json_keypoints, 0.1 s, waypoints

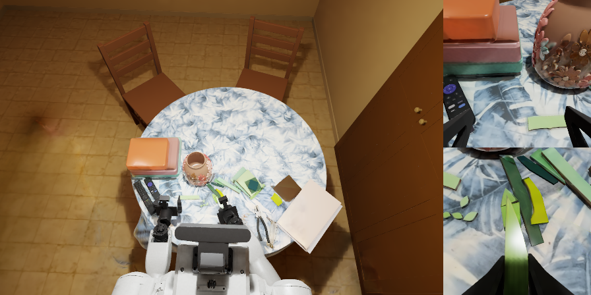R 420 -23 42, 62 31 -72, 43 -90 -2, 22. L 440 244 126, 92 -1 -40, 0 -100 1, 89. Camera 26 -16 1401, 49 1 -87, 3 -100 1
{"right": {"points": [345.2, -60.6, 128.8, 410.6, -4.5, 42.7, 428.6, -42.3, 41.9]}, "left": {"points": [329.7, 244.6, 174.5, 439.6, 189.6, 127.0, 439.7, 298.3, 125.8]}}

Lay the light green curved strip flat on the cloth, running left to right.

{"right": {"points": [346.7, -79.1, 130.4, 403.2, -17.4, 42.7, 423.4, -46.3, 42.5]}, "left": {"points": [328.7, 243.6, 172.5, 438.5, 188.6, 125.0, 438.7, 297.3, 123.8]}}
